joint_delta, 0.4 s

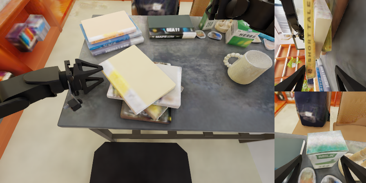R joints -71 46 83 -77 -84 -22 20, 771 -303 95, 85 12 -51, 13 -99 -1, 75. L joints 30 -65 -64 113 -36 7 19, 456 154 54, 38 -90 -21, -11 18 -98, 56. Torso joints 140. Base. Camera 216 26 387, 47 0 -88, 1 -100 0

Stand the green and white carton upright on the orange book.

R500476500545501520498501 L507453506494537515546499 B500500500
